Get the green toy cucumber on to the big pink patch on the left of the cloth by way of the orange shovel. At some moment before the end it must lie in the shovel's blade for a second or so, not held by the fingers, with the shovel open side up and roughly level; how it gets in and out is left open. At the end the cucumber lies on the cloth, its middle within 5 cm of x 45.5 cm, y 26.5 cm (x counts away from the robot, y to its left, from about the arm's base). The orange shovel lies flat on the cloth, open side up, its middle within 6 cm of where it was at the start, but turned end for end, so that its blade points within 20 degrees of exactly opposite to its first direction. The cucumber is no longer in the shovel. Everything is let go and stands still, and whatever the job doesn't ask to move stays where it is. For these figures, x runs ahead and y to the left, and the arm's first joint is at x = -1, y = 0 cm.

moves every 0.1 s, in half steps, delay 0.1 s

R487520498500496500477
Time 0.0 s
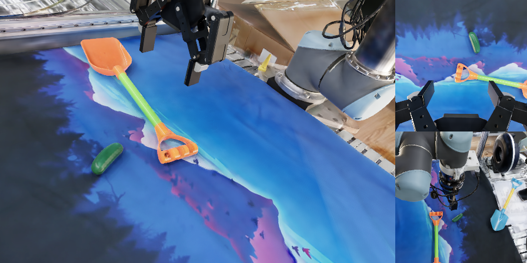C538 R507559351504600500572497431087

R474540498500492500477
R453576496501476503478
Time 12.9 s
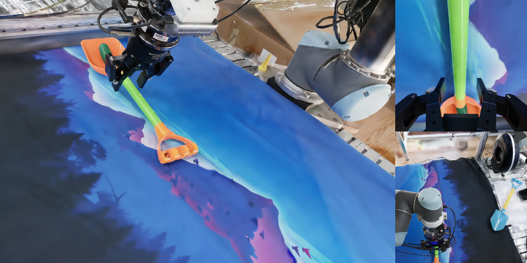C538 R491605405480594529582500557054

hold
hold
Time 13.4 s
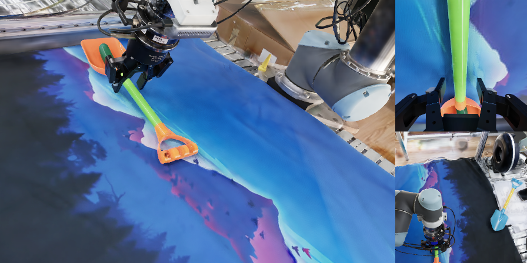C538 R491605405480594529582500557053

R500500500500500500460
R500500500500500500465
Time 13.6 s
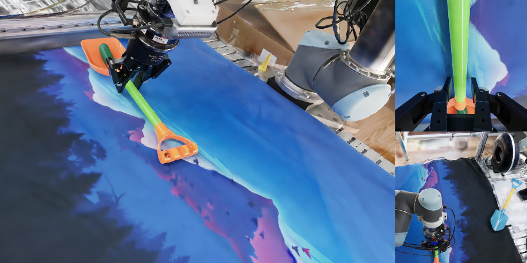C538 R491605405480594529582500557027

R500500500500500500481
R500500500500500500481
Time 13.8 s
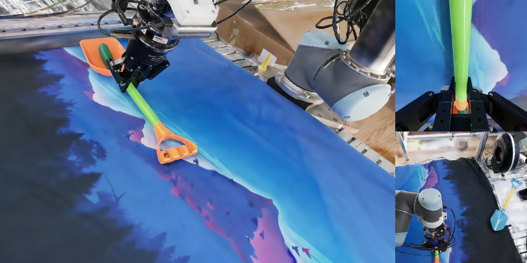C538 R491605405480594529582500557019

R500486500500500500481
R500470500
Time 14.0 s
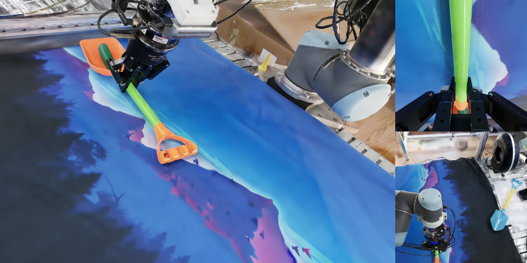C538 R491605405480594529582499557019

R506452492498518499490
R513446484498538499490
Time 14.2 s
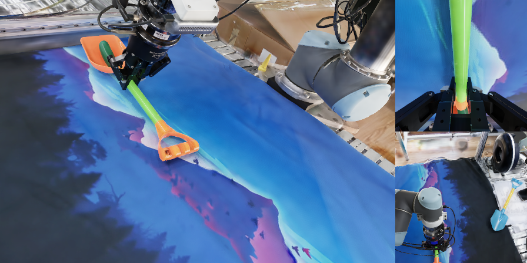C538 R492602405481594529582499557019

R521460472496562500490
R526480466494574499490
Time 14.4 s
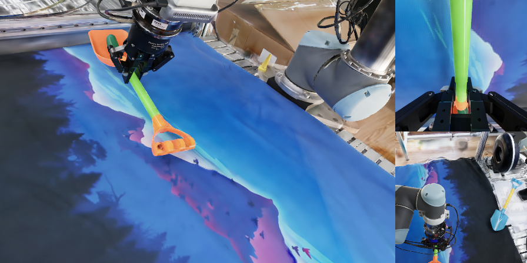C538 R493597403485594531590499544019

R532494460492580498490
R533492456490582497490
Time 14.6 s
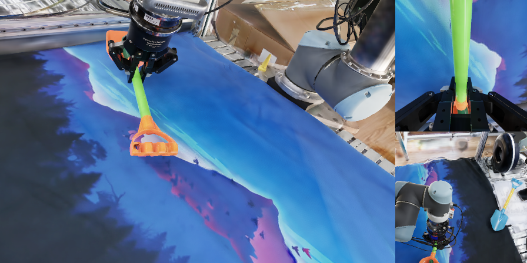C538 R496596400493595531598500521019

R538492452488580501490
R540490448487582503490
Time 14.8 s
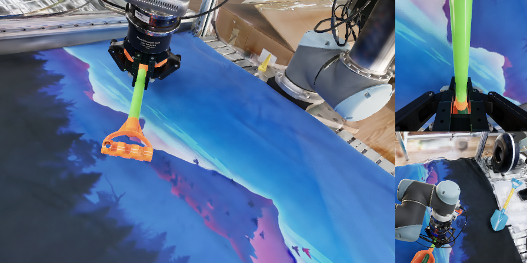C538 R499595396502596529600499496019

R543490446488580505490
R542488443488582505490
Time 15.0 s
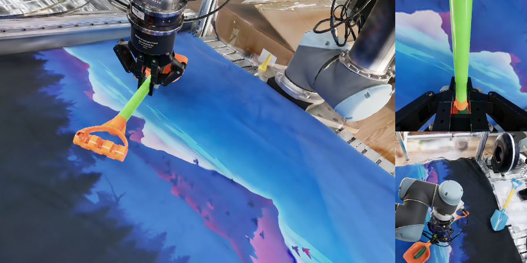C538 R503595391508597524595500470019

R545490442487580507490
R547488439487580509490
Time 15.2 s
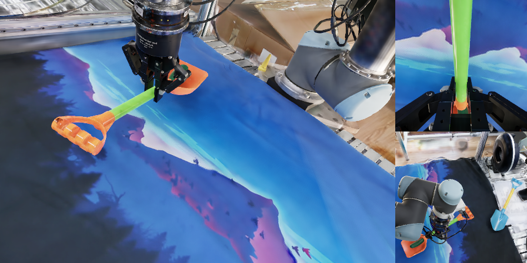C538 R507594386511598518585500447019

R547488439489580512490
R547488439492580512490
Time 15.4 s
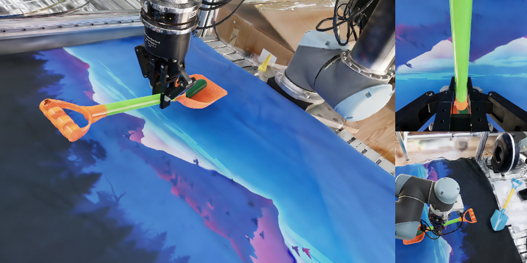C538 R511593380512599511568500427019

R547490439494582512490
R547490439494580512490
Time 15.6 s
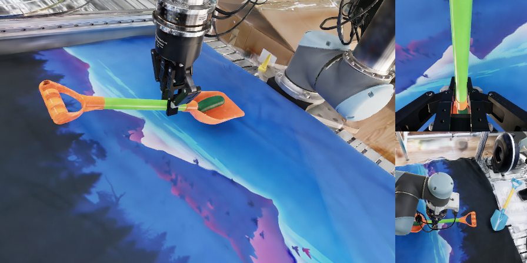C538 R515592375510599506547500412019

R546492440496582512490
R544492444499580511490
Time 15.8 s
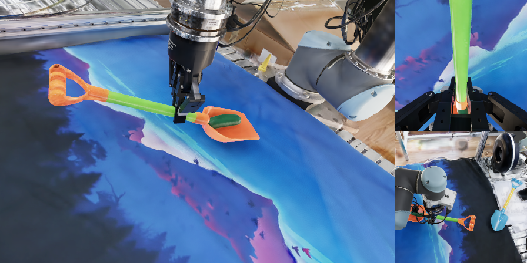C538 R519591369507600502523500403019

R542496447500582509490
R540500451501580507490
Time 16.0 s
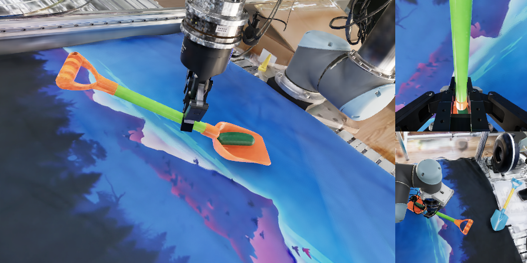C538 R523591364504600500497500400019

R535508457502582505490
R531514462501582503490
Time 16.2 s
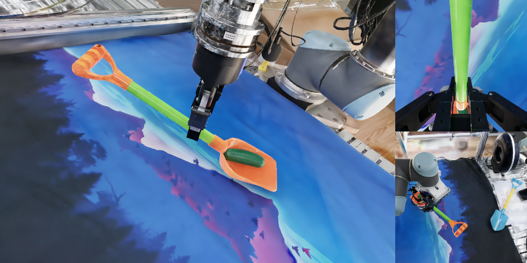C538 R526591359502600499472500404019

R526522466505580507490
R525524468508578511490
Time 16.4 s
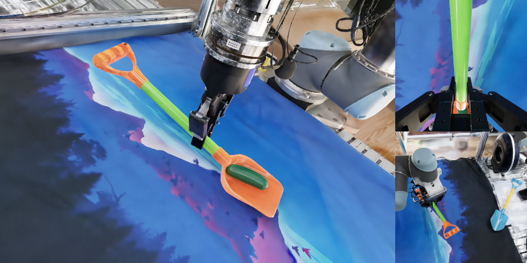C538 R529592356500600500448500415019

R525496472523554525490
R523464476535532533490
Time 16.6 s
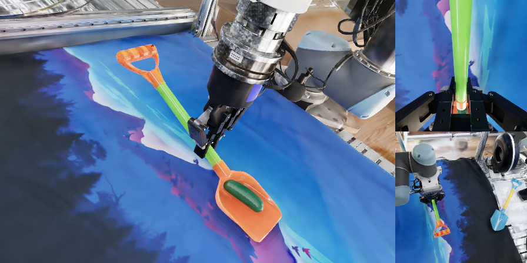C538 R531594353497600504429500429019

R520440474542510537490
R517442475537504532490
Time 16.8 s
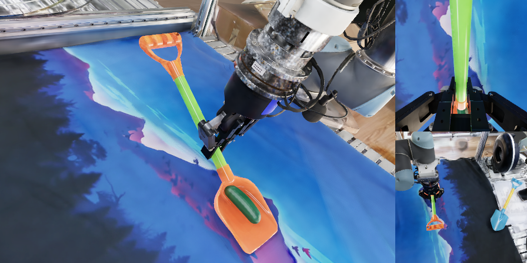C538 R533590351486598517424500435019

R520448474533500528490
R520450474530500524490
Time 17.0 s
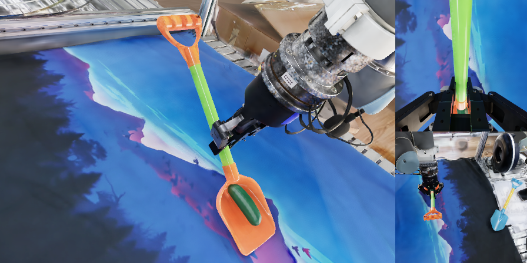C538 R535585349477593528423500436019

R518462478524500519490
R514472482517500515490
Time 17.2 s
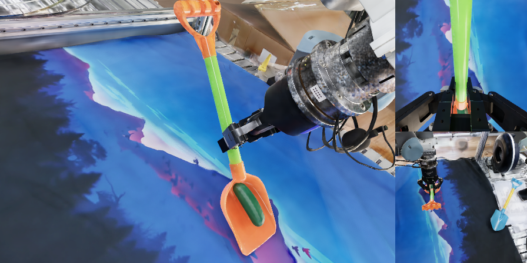C538 R537581347470588537423500436019

R509486491509500509490
R503494495
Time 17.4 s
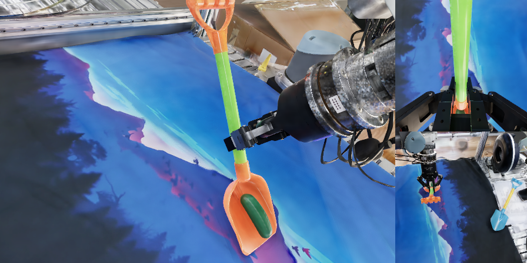C538 R538578345466585541423500436019

hold
hold
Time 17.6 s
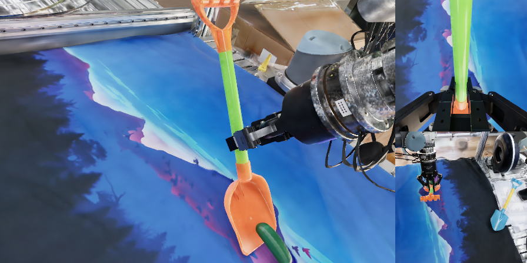C538 R538578345466584542423500437019

hold
hold
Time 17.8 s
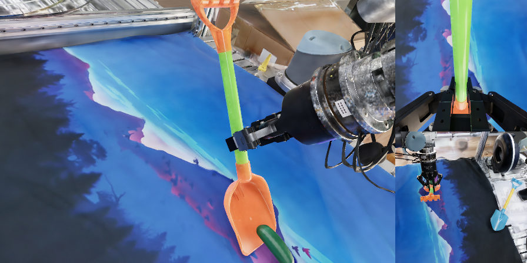C538 R538578345466584542423500437019

R493500510
R484500519
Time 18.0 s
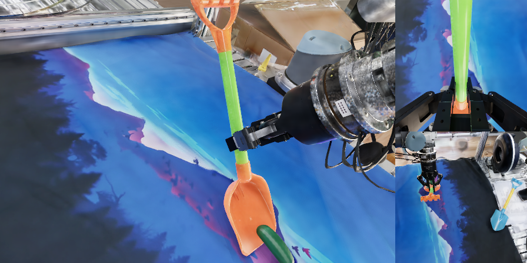C538 R538578345466584542423500436019

R470500537
R463500546498500499490
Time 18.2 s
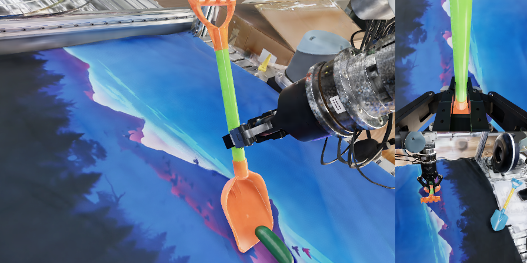C538 R536578347466584542423500436019

R453512561486500488490
R447522570473502478490
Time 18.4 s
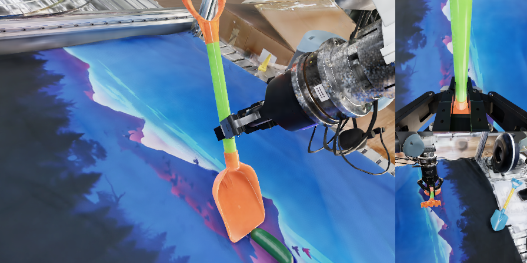C538 R533578351466585541423500436019

R440536579463504468490
R436540582458504468490
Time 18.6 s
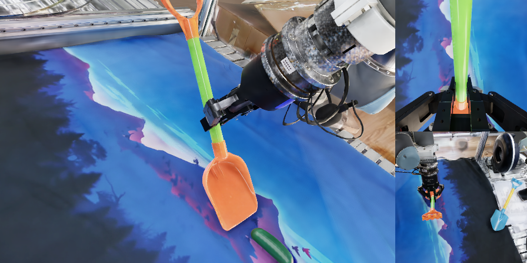C538 R528581357474591533422500437019

R435546584458504468490
R435546584461504471490
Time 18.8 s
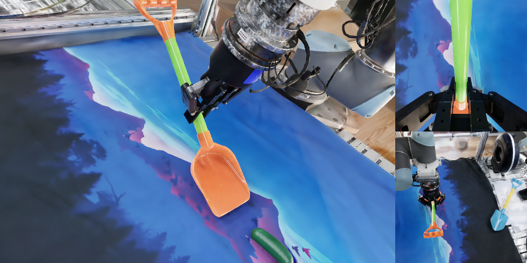C538 R522585365484597520422500438019

R436548582463504470490
R436548582463504472490
